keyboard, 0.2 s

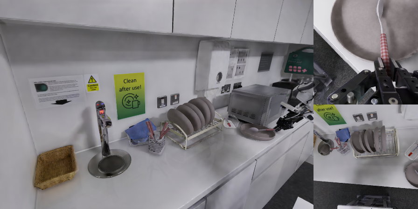R 824 505 931, -60 79 13, 21 0 98, 15. Camera 555, 0 33 94, 100 0 0

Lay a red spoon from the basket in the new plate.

> w1 z13
